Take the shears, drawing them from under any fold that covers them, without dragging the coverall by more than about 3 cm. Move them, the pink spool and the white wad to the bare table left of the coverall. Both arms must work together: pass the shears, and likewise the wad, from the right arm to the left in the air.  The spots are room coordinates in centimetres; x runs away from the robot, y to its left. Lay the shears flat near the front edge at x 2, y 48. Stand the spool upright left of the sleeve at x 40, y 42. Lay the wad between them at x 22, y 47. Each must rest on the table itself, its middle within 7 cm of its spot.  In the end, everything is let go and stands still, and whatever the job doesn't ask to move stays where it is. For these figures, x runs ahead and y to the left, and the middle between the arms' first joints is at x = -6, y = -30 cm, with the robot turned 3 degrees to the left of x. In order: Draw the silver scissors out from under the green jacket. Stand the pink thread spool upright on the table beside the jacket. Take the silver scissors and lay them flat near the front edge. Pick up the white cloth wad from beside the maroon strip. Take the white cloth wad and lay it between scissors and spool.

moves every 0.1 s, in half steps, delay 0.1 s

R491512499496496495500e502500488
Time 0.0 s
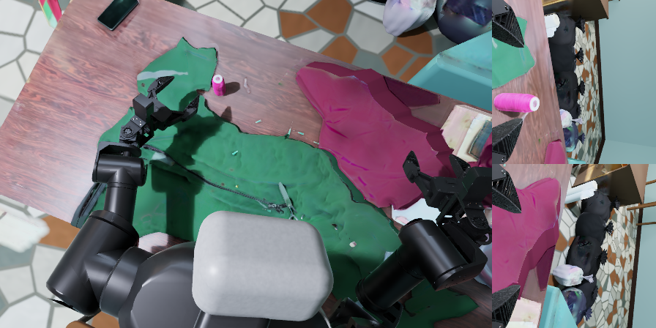C580 R617727300509556582599500489092e561723197 L459763361558529576579503439093e420722228

R463548501487482486500e508500453
R418598496478464475500e514494407
R361648479473448472500e517482368
R300684451474438481500e520466348
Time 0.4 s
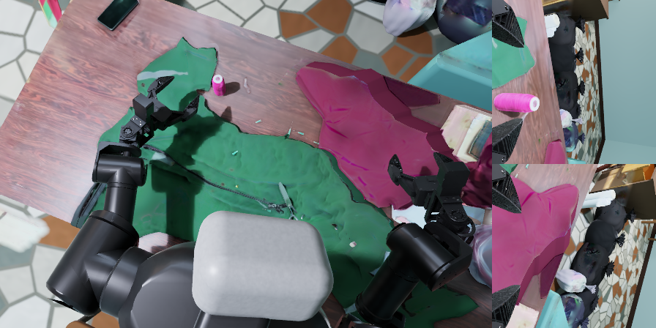C580 R606738301504562578599486507092e563721186 L459763361558529576579503439093e420722228

R254694408477436497500e522446345
R339622423483462505500e513462408
R337602400486468513500e514456420
R303592376491466519500e523440407
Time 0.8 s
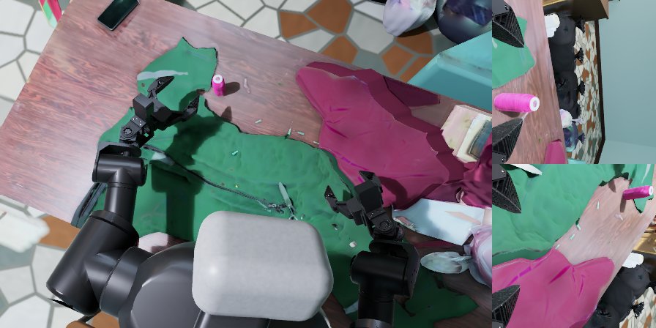C580 R568767288480570568590485542092e566714162 L459763361558529576579503439093e420722228

R346578390486476519500e514456435
R390548406489484516500e512464456
R416526432496490511500e512470467
R444524446492494508500e504482479
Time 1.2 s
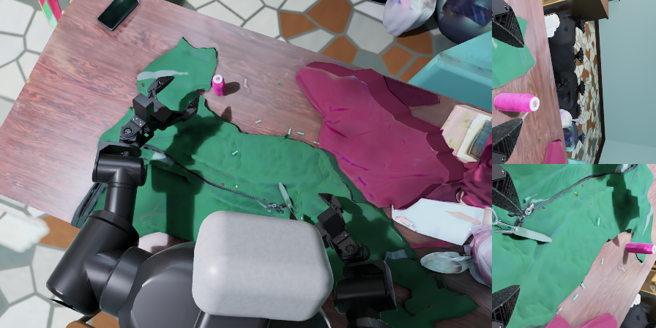C580 R540779270463570561583496555092e569706150 L459763361558529576579503439093e420722228

R487506484
hold
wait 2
L506502498496498502500
L510506498493496503500
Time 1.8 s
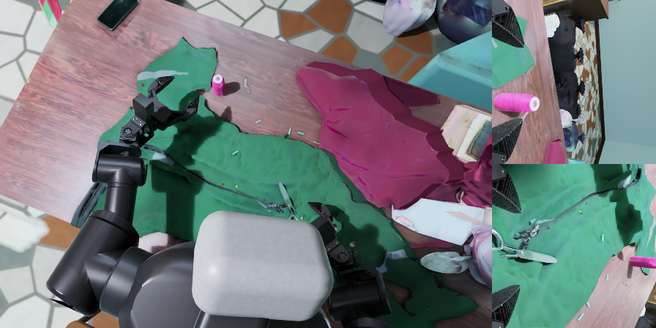C580 R536781265460571559582499557092e570704148 L459763361558530576579503439093e420722228

L525510492484492509500e479494496
L535514489477488512500e474492500
L548508484478492514500
L545508487479492511500
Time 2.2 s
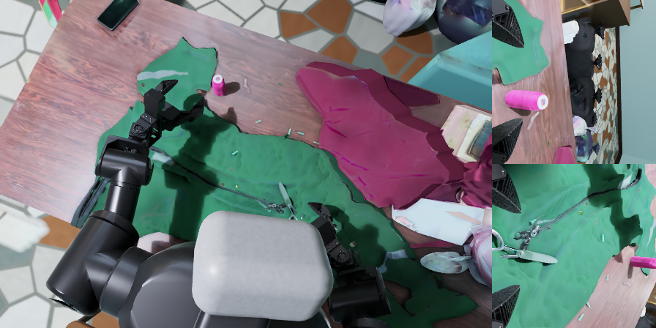C580 R536781265460571558582499557092e570704148 L463767360549544575584501446093e418721228

L534502494486492508500e496502521
L527498497490494507500e487498525
L521504493488496507500
L523502497491496504500
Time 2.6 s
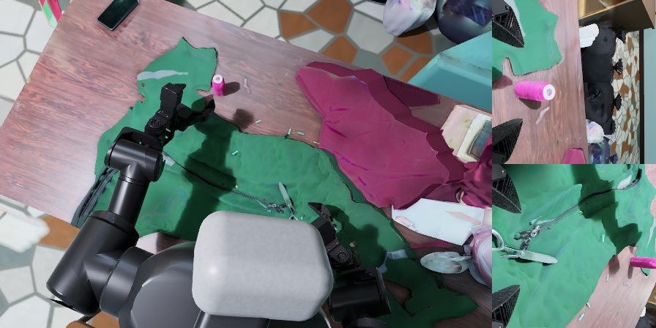C580 R536781265460571558582499557092e570704148 L468769358541556572587500451093e418722231

L521500498493496503500
L516502497493496503500e492498523
L517500499493496505500e490498526
L512504497492496508500
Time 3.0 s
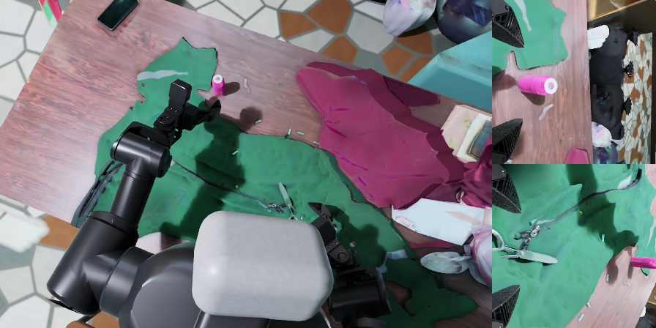C580 R536781265460571558582499557092e570704148 L471770357536562570589499454093e420722235

L514500498
L509496501
Le490498507
Le490498507
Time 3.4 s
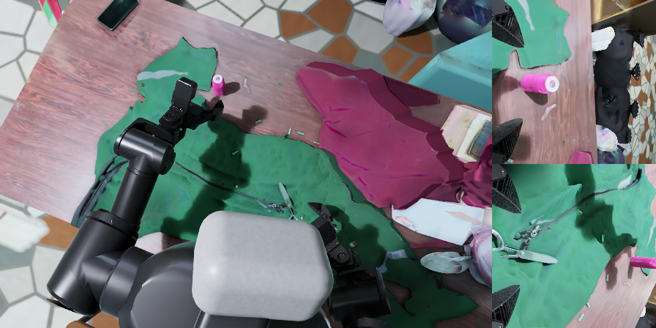C580 R536781265460571558582499557092e570704148 L473771357534564569590500455093e420722237

hold
hold
hold
hold
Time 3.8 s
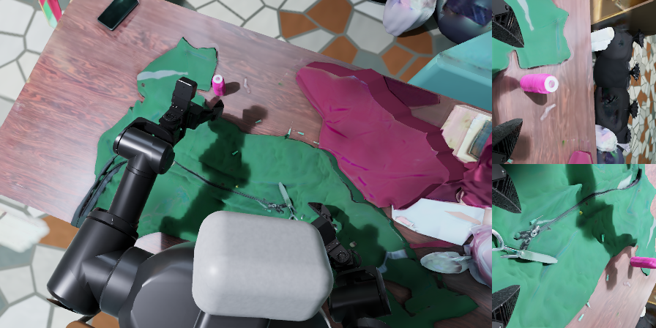C580 R536781265460571558582499557092e570704148 L473770357534564569590500455093e419722238

hold
hold
hold
R500506500500500500494 L502506506
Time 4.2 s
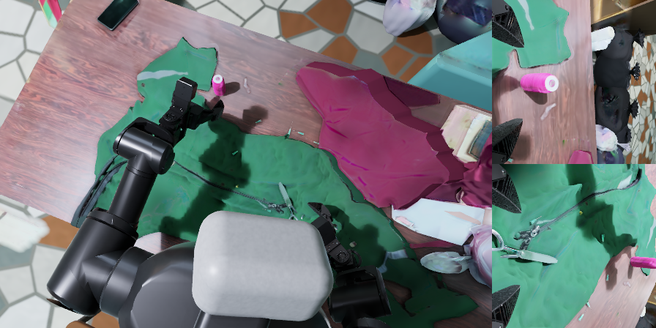C580 R536781265460571558582499557092e570704148 L473770357534564569589500455093e419722238

R503512501500500500494 L504510509
R503524501500504500479 L511520519
R503532503500506500481 L514528527e498498531
R501538502499506503467 L515536530e499496538
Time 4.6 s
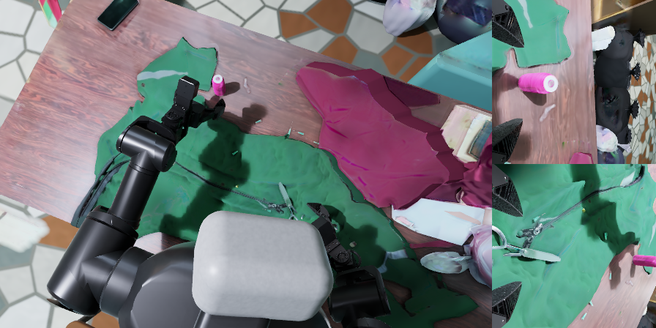C580 R537784265461571559583499556081e569704148 L474774359534564569590500456093e420722240

R503538503501506502476 L514538533
R500534504500506500474 L517538534
R497530503498504501484 L517532530
R497520508501502502490 L514524522
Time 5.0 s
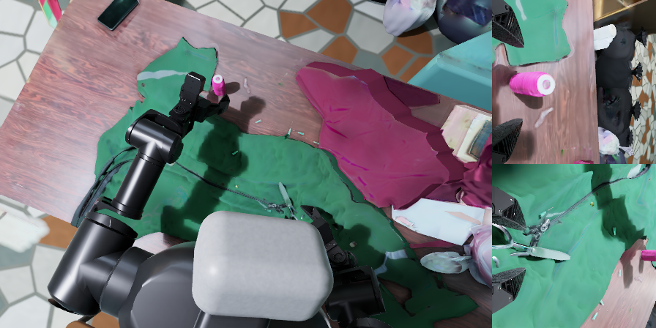C580 R537791265463571560585500553048e567706149 L477781366534564569590500456093e421722247

R497514508501502502495 L512520517e498496527
R494512507 L509516516e495494524
R493508505 L504514514
R495506504 L507510510
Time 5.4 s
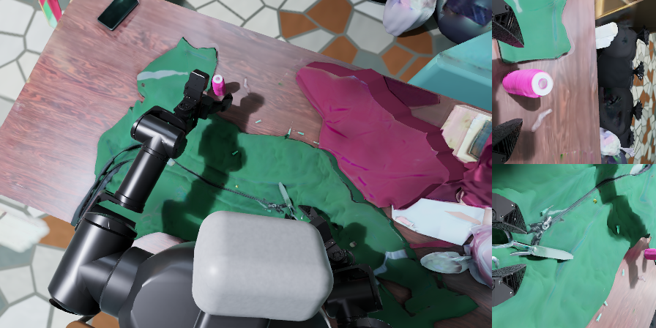C580 R537794266463571560585500552041e566707151 L479785369534564569590500455093e422721251

R495506504 L506508508
R496504506 L505504507
R496504506 L506504508
R494504507 L506506508e494494516
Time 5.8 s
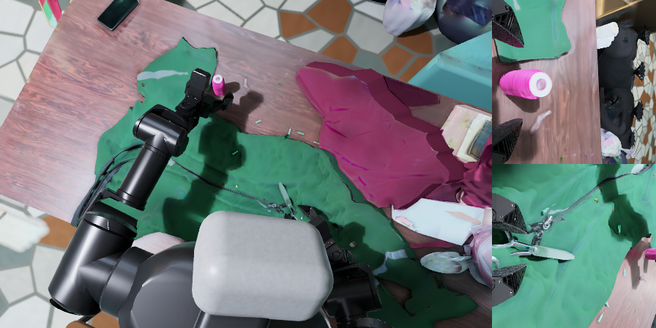C580 R537795266463571560585500552041e566708151 L479787371534564569590500456093e423721253

R493506505 L508508508e494494516
R495502504 L501504506
R497502503
R497500503
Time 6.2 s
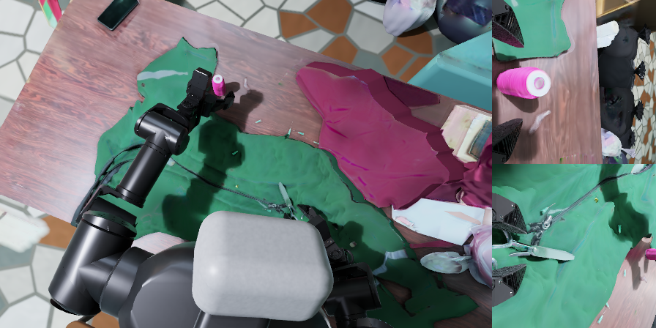C580 R537795267463571560585500552041e566708152 L480788371534564569589500455093e422721255

hold
hold
hold
hold
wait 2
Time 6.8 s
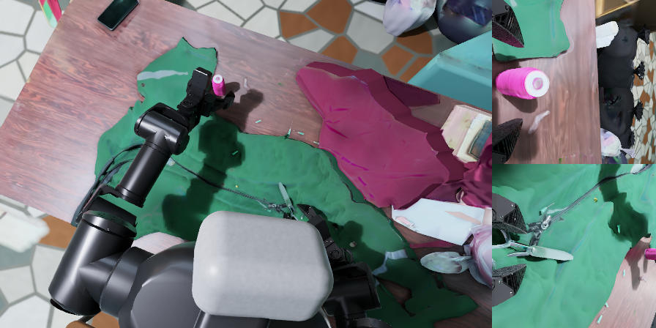C580 R537795267463570560585500552041e565708152 L480788372534564569589500455093e422721255

hold
R500500500500500500460 L500500500500500500460
R500500500500500500460 L500500500500500500460
R500500500500500500468 L500500500500500500460
R501502497499500498480 L500500500500500500460
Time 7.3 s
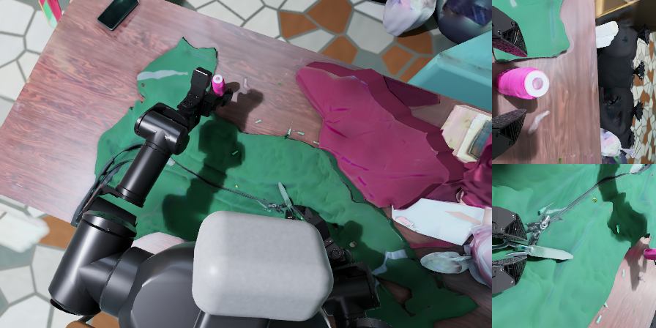C580 R536795267463570561585500552021e565708152 L480788372534564569589500455064e422721255

R501502497499500498480 L500500500500500500460
R502500499500500500480 L500500500500500500460
L500500500500500500460
L500500500500500500460
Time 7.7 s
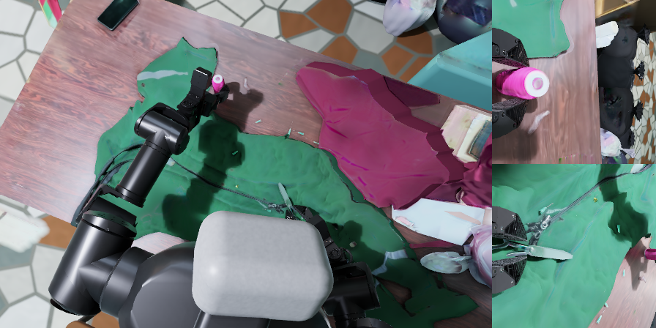C580 R537795267463571561585500552021e565708152 L480788372534564569589500455040e422721255

L500500500500500500460
R500500496 L500496500
R499498492 L500490500
R498496481 L500478500
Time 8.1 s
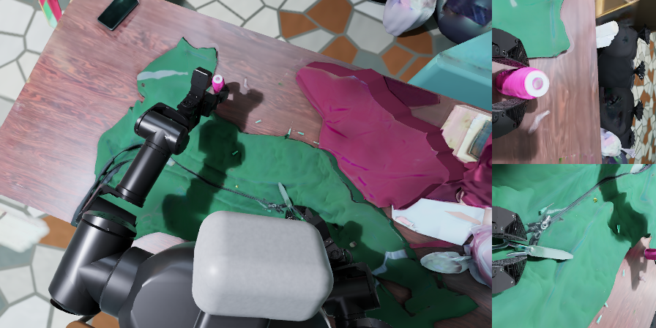C580 R537795267463570561585500552021e565708151 L480788372534564568589500455040e422721255

R497494473 L499466503
R496490465 L495460504
R494486461 L493460505
R494470472 L482464508
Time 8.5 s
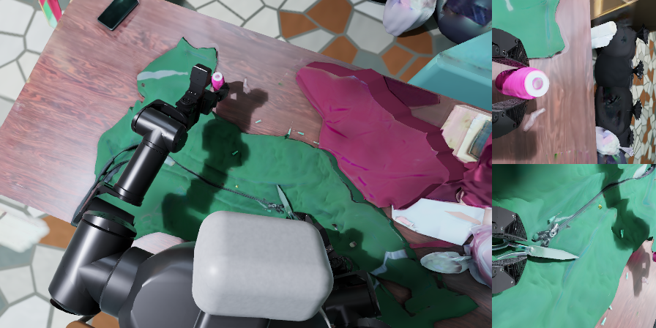C580 R536795261463571560586500552021e565705147 L480782371534565568589500455040e421720255

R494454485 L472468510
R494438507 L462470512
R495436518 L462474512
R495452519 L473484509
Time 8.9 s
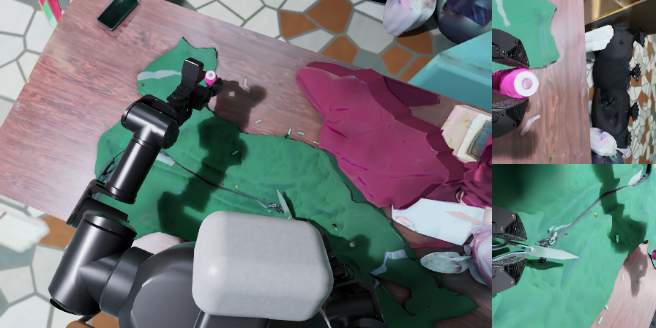C580 R535787258464572560586501552021e566701143 L475776373534564569589500455032e417719256

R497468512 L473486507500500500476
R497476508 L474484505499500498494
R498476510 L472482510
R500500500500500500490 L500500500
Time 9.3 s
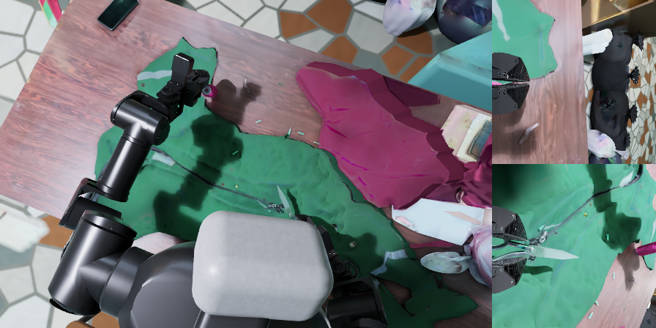C580 R535781260464571560586500552021e566700143 L470773375534564569590500455000e414718256

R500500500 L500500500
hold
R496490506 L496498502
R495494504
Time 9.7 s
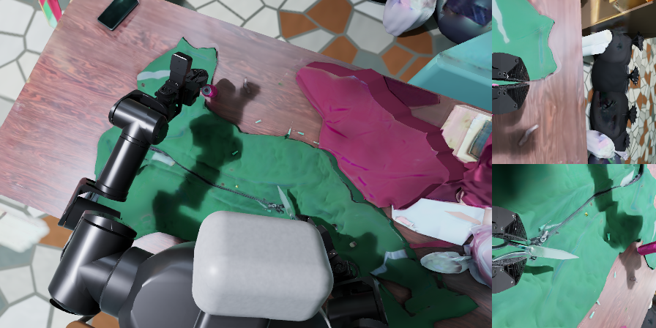C580 R536782259464572560586501551021e566700143 L469773375534564569590500456000e414718256

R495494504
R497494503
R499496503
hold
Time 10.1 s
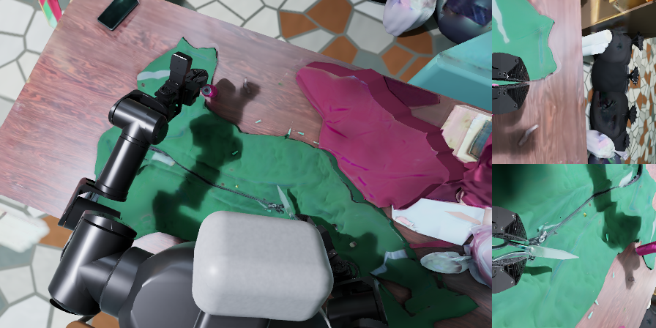C580 R535781260464571560586500551021e566700143 L469773375534564569590500456000e414718256

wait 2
L499494494502500499514
L500490489504498498509
L499484478509498496528
L500478470513496494522
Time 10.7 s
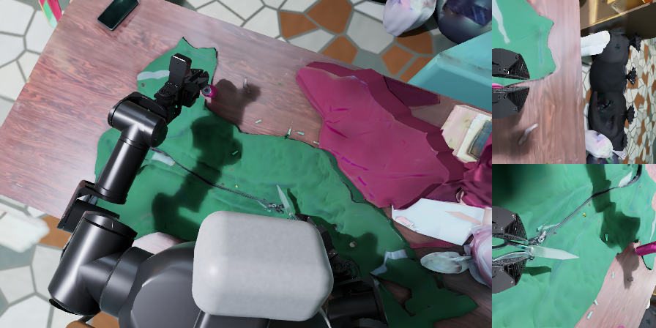C580 R535781260464571560586500552021e567700143 L469771374535562570590500456010e413718253

L496486460513496494538
L498490460514498492528
L494498461513500494537
L496504465509500496526
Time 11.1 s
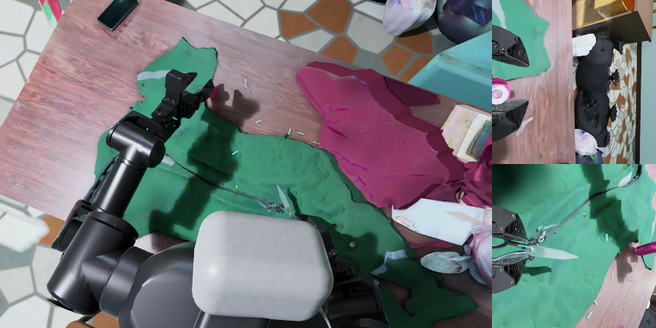C580 R535781260464571560586500552021e567700143 L469767367536552577590500457048e411719242

L499506472507500497516
L499504478507500497522
L500504480506500498518
L500506480504500498514
